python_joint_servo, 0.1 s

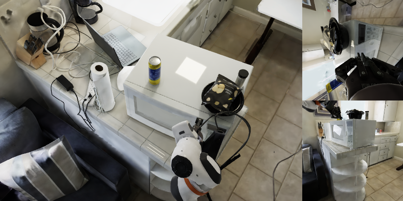R joints 84 -63 -60 -128 -94 118 -31, 623 -36 320, 78 -12 -62, -61 10 -79, 11. Camera 79 33 1322, 52 13 -84, 24 -97 0
arm.servo_j([1.467, -1.098, -1.055, -2.228, -1.636, 2.063, -0.547])
arm.gripper.move(0.011)

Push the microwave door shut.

arm.servo_j([1.363, -1.130, -0.876, -2.313, -1.501, 1.956, -0.566])
arm.gripper.move(0.052)
